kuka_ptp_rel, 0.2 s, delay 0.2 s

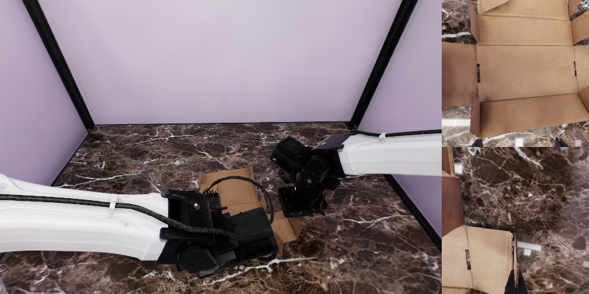R joints 46 100 66 -47 4 32, 259 -183 47, 15 6 -99, 15 -99 -3, 1. L joints -80 112 87 -51 -26 -85, 146 0 96, 46 -14 -88, 10 -97 21, 57. Camera -87 1 580, 76 0 -65, 0 -100 -1

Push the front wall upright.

R: GRIP(0.0)
L: PTP_REL {A1 -3.27, A2 3.81, A3 0.08, A4 5.39, A5 -5.07, A6 -3.78}
L: GRIP(43.5)
